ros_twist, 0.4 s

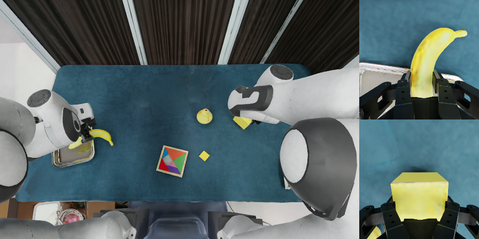R 483 -303 74, 1 2 -100, -74 -67 -2, 62. L 380 404 65, 1 -1 -100, -89 -46 -1, 31. Camera 104 -12 877, 40 1 -92, 3 -100 0

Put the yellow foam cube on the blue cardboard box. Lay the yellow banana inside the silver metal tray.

right_twist: {linear: {x: 0.001, y: -0.001, z: 0.006}, angular: {x: 0.00, y: 0.00, z: 0.00}}
right_gripper: {position: 0.022}
left_twist: {linear: {x: -0.002, y: 0.000, z: -0.003}, angular: {x: 0.00, y: 0.00, z: 0.00}}
left_gripper: {position: 0.000}
